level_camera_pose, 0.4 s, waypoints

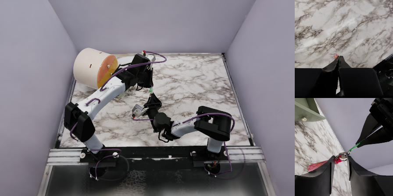R 20 767 446, -38 -5 92, 43 -89 13, 30. L 21 716 501, 50 69 53, 86 -31 -41, 2. Camera 954, 0 87 50, 100 0 0
R505692361462495592543411513030 L505679375550569553586469459002

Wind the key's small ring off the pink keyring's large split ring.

R504691361469493595547412509018 L507678374543575551588479457000
